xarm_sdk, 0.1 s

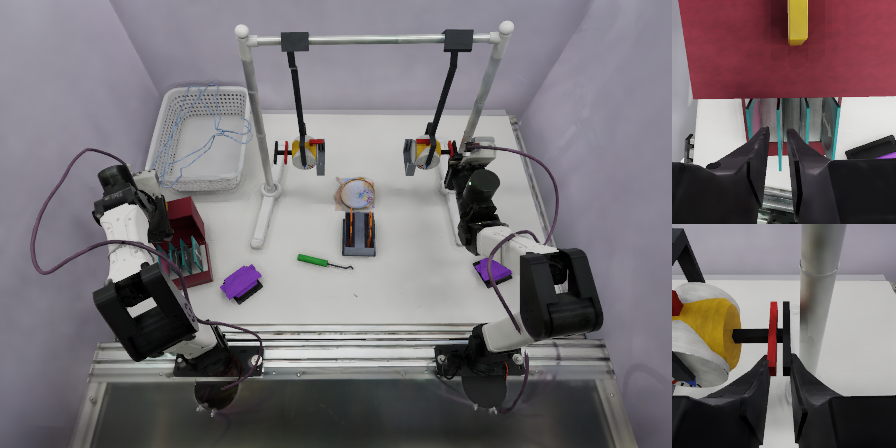R 444 -266 190, 100 0 -6, 0 -100 2, 17. L 268 446 124, 42 13 -90, 28 -96 -1, 17. Camera -177 35 956, 50 0 -87, 0 -100 0
right.set_servo_cartesian([444.4, -265.7, 189.7, 158.6, -86.3, 21.2])
right.set_gripper_position(166)
left.set_servo_cartesian([267.8, 446.3, 124.4, -179.5, -25.9, 15.9])
left.set_gripper_position(170)

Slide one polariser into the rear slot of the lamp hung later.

right.set_servo_cartesian([444.4, -265.5, 189.7, 158.2, -86.3, 21.7])
right.set_gripper_position(0)
left.set_servo_cartesian([265.8, 444.6, 102.7, -180.6, -24.5, 17.3])
left.set_gripper_position(178)
